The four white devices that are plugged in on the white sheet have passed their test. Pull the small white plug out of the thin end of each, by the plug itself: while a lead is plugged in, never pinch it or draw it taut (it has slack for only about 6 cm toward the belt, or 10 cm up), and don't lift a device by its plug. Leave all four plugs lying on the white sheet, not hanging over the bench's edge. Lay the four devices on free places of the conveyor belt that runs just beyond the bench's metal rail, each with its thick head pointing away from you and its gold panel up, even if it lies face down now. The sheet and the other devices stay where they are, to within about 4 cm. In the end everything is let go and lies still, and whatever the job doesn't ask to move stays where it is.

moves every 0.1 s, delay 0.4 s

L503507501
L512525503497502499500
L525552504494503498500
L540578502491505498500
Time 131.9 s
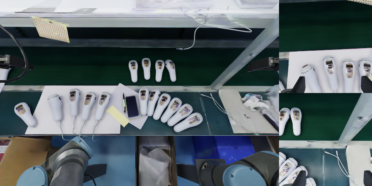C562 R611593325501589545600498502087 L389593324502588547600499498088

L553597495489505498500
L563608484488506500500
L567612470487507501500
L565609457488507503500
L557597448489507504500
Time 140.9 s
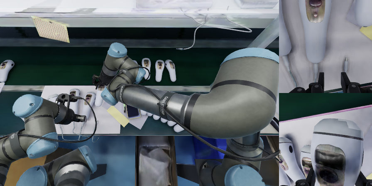C562 R440666345458590489590541487061 L421670297515598516599486491030

R500515564499495500490
R505517559500495500490
R509516554499496500490
R512516546500496500490
R514515539499497501490
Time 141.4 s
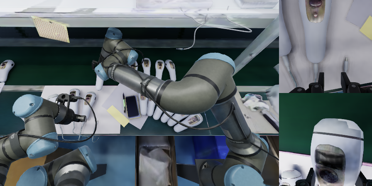C562 R434670375459590486591541494061 L421670297515598516599486491030

R513514530500497501490
R511512523
R507508513
R504505506
R501503501
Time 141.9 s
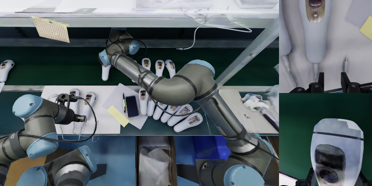C562 R438676397459589483591542500061 L421670297515598516599486491030

R500503501
R500503500
R500503500
R500503500
hold
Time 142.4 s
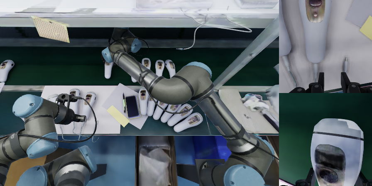C562 R441678401459589482591542501061 L421670297515598516599486491030

hold
hold
hold
R500505500
R500509500
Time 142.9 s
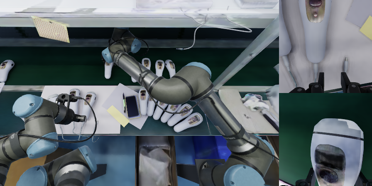C562 R440679401459589482591542501061 L421670297515598516599486491030

R500512500
R501513500
R501511500
R501509500
R500505499500499500516
R500504499500499500516
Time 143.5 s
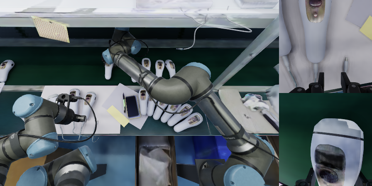C562 R440682401459589482591542501061 L421670297515598516599486491030

R500503499500500500516
R499502500499500500510
R504492501
R508480504
R511471500
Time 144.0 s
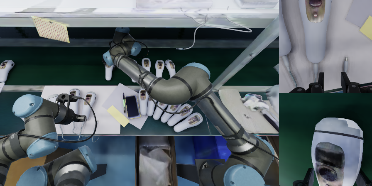C562 R441684401459589482591542502066 L421670297515598516599486491030

R507462495
R504472494
R501487497
hold
hold
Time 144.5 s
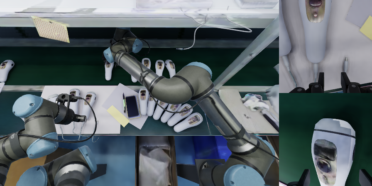C562 R443680402459589481591542501077 L421670297515598516599486491030

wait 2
R496499495
R487499483501501499500
R475498466
R465496448501502499500
R460495432501503499500
R460495419501504499500
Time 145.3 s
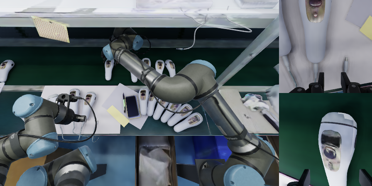C562 R443674400459589481591542501077 L421670297515598516599486491030

R465496410501504500500
R473496405500504501500
R482498406500504501500
R491497413500503501500
R497497425500503501500
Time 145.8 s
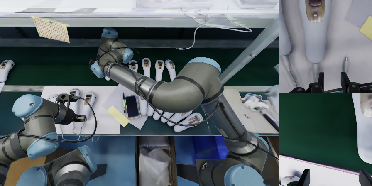C562 R429673376460590484592540498077 L421670297515598516599486491030

R502498441
R502498463
R502498484
R500498497
hold
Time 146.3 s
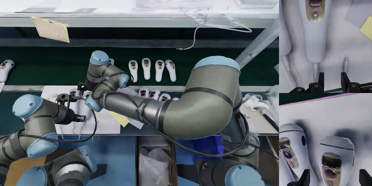C562 R421673332458590486591541493077 L421670297515598516599486491030

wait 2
R498502500 L497505500
R497506500 L495509500
R495509499 L492513501
R495511498 L493513501
R495511498 L492513501
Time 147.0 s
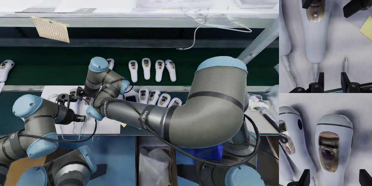C562 R422673325458590486591541493077 L421670297515598516599486491030

R495511499 L492513501
R495512499500501500495 L492513501
R495511499500501500495 L493514501
R495512498500500500495 L494514500
R496513498 L495514500
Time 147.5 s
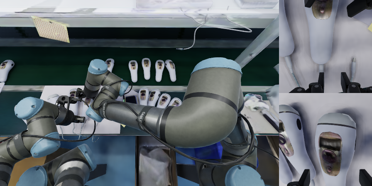C562 R420676325458590486591542493077 L418676297515598516599486491030

R495512498 L497514500501500500493
R495511498 L498515501500500500493
R496510498499500500493 L499514501500500500490
R496508499500500500493 L499512500
R498505499500500500460 L500507499500500500477
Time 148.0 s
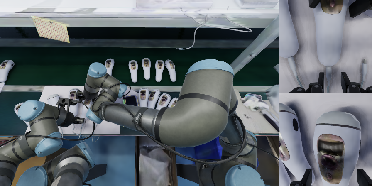C562 R418680324457590487590542492072 L415682297515598516599486491030

R500502500500500500460 L500503500500500500480
R501501500500500500460 L500501500500500500481
R501501500499500500460 L500501500500500500492
R501501503500500500460 L500501499500500500492
R502501506500500500460 L500500497500500500492
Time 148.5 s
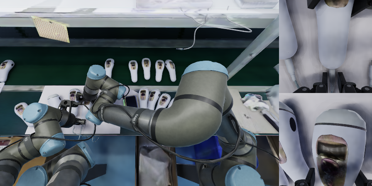C562 R416683324457589487590542492063 L415687297515598516599486491020

R502501509 L500500495
R502501511 L500500494
R500502506500500500517 L499500497500500500516
R500503503500500500517 L499499499500500500516
R500503500499500500517 L500499500500500500516
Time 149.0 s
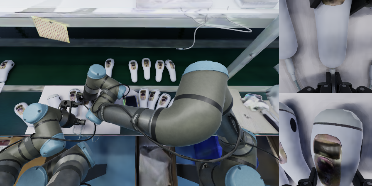C562 R416683325457589486590542492056 L415687296515598516599486491009

R500503500499500500511 L500499500500500500506
R503496501 L500492501
R507488502 L499485502
R513476503 L500475512502500503514
R517469504 L501471520504500505514
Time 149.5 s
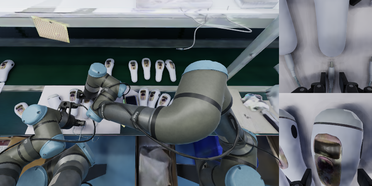C562 R416683327457589486590543492072 L415687295515598516599486491025

R523466503 L502468526506500507528
R527467501 L501468526506500507516
R525472500 L501473522505499507528
R521476500 L501477519505499507516
R512486500 L501488510503500504513
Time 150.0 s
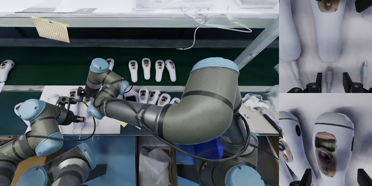C562 R421675328457589486590542492072 L415678300511598519599490491037

R506493500 L500494505
hold
hold
hold
hold
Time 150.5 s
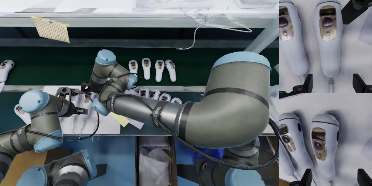C562 R430665328457589486590542492072 L416668308502597526600500491066

R505499500 L500502505502499500500
R510500500 L501505509503499500500
R514500500 L501508513504499500500
R513499500 L502508512503500499500
R513499500 L501508513504500499500
R513499500 L501508512504500499500
R514499500 L501509513504500500504
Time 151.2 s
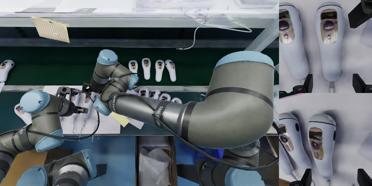C562 R432665328457589486590542492072 L415669310502596528600500492066

R513499500 L501508512503500500500
R513499501 L502508513503500500505
R513500501 L501508512504500500500
R514499501 L502509512504500499500
R513500500 L501508512504500499500
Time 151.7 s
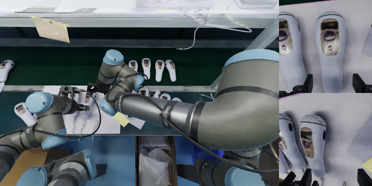C562 R439665328457589486590542492072 L416672316503594534600500491068

R508499500 L501509512503499499500
R503500500 L501510511503499500500
L502512509
L501512509
L501513508
